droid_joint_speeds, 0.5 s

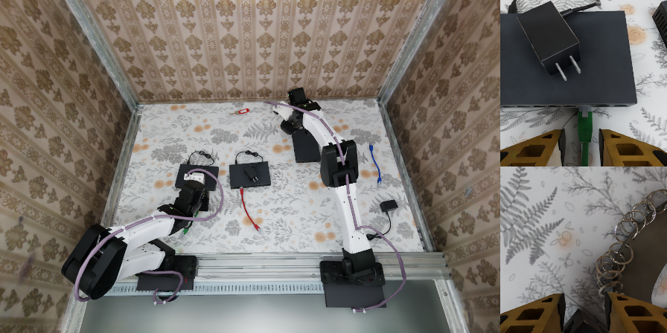R joints 15 149 133 -44 -2 -34, 588 -118 44, 46 18 -87, 72 -65 25, 29. L joints -32 64 15 1 -18 -18, 258 220 45, 70 -4 -71, -5 -100 0, 24. Camera -161 -9 975, 50 5 -86, 4 -100 -3

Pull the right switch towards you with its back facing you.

[-0.01, -0.01, -0.04, 0.03, -0.02, -0.01, 0.68, 0.00, 0.00, 0.00, 0.00, 0.00, 0.00, 0.73]
